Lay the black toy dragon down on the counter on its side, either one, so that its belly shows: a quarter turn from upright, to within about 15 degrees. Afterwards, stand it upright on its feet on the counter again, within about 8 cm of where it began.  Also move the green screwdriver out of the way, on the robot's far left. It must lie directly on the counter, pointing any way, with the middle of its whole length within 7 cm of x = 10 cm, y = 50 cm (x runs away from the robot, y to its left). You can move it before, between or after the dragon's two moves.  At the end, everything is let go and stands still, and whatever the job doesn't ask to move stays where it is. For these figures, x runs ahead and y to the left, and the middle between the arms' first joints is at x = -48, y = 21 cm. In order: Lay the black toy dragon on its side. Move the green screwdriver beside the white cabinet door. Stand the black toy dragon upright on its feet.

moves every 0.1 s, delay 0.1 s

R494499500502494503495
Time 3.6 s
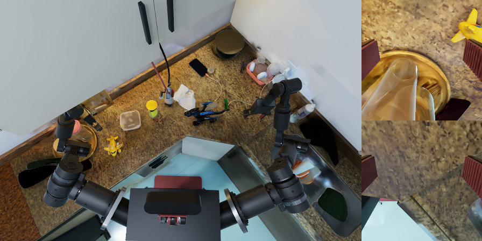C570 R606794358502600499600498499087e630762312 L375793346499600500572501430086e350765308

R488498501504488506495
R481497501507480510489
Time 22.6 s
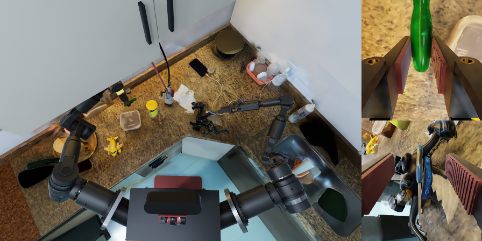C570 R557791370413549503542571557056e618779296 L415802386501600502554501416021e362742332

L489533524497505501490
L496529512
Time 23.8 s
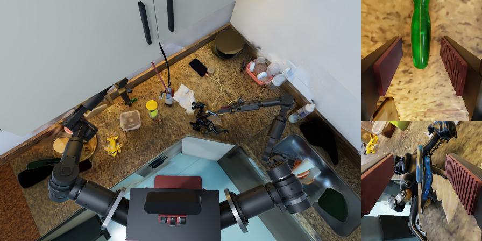C570 R557791370413549503542571557056e618779296 L411821396500600499548499412043e366744332

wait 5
R489508499500500500493 L500488499
R477516498499501499493 L500476498
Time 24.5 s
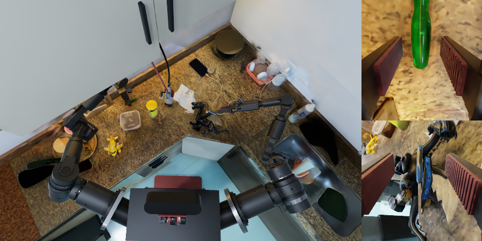C570 R556791370413549504542571557056e617779296 L411821396500600499548499412043e366744332

R471519496499502499484 L501462497
R471519496500502500490 L500453496
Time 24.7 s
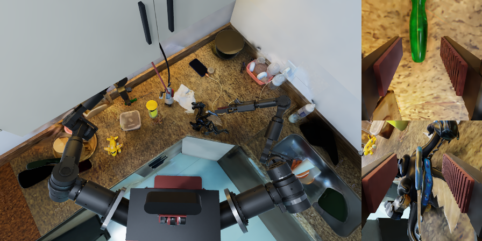C570 R550796370413549505543571556045e613781294 L411813395500600499548499412043e365741333

R477516498500501500489 L500460498
R482511499500500500495 L500470499
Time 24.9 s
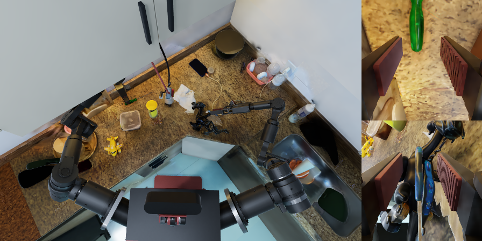C570 R546798369413549506544571555038e611782292 L411806394500600499548499412043e365739334

R491505500500500500462 L501484499
R497502499500500500465 L500495500
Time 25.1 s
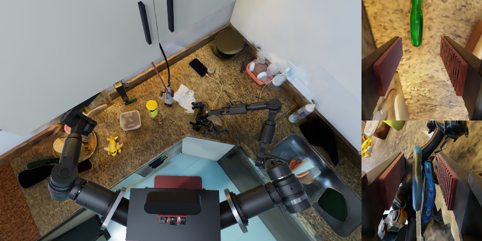C570 R543801369413549505544571555022e609783291 L411800394500600499548500412043e365737335

R500500500500500500478
R500500500500500500491
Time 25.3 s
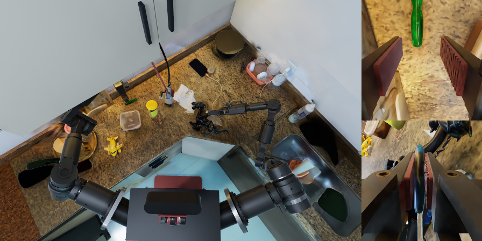C570 R542801369413550505544571555009e609783290 L411800394500600500548500412043e365737336

R500500500500500500491
R500500500500500500491
R500493500
R500485500
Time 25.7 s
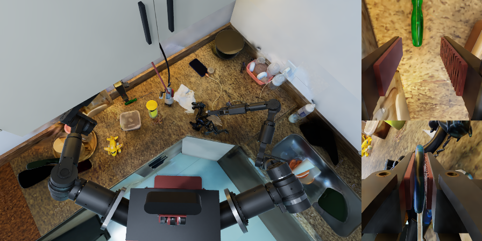C570 R543801369413550506544571555009e609783291 L411800394500600500548500412043e365737336

R500483500
R500483501
